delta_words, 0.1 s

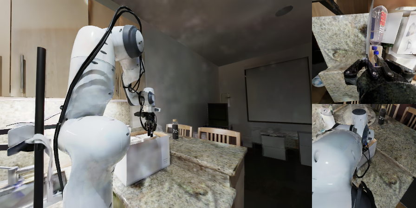R -51 206 838, 0 100 0, -63 0 78, 29. Camera 502, 0 -3 100, 100 4 0

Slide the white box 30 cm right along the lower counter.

R right 2 down 1 near 1 tipaway 0 close 1
